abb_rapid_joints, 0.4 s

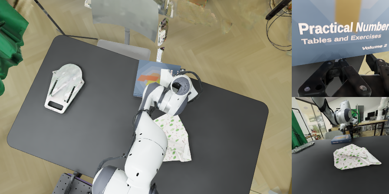R joints -5 70 1 -57 -2 148 69, 857 -70 33, 35 -4 -94, 90 29 32, 45. Camera 519 -4 1066, 17 7 -98, 41 -91 0
MoveAbsJ [-4.9,70.1,0.6,-57.4,-1.8,148.3,69.3], vmax, fine, tool0;
g_MoveTo 45.0;

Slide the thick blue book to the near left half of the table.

MoveAbsJ [-1.3,68.3,2.6,-61.0,-4.0,149.1,64.4], vmax, fine, tool0;
g_MoveTo 44.9;
